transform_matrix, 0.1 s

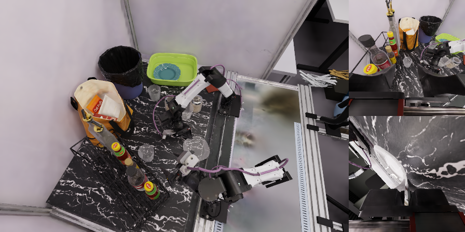R 175 25 27, -47 44 -77, 53 -55 -64, 5. L 213 281 344, 91 -41 -9, -41 -91 1, 69. Camera 142 451 972, 15 -49 -86, -96 -28 0
right matrix: 0.711 0.528 -0.465 0.175 0.703 -0.555 0.445 0.025 -0.023 -0.643 -0.765 0.027; gripper: 0.005
left matrix: 0.089 -0.413 0.906 0.213 -0.030 -0.911 -0.412 0.281 0.996 0.009 -0.094 0.344; gripper: 0.069

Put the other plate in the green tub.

right matrix: 0.707 0.540 -0.457 0.178 0.707 -0.550 0.444 0.025 -0.012 -0.637 -0.771 0.063; gripper: 0.000
left matrix: 0.089 -0.413 0.906 0.213 -0.030 -0.911 -0.412 0.281 0.996 0.010 -0.094 0.344; gripper: 0.070
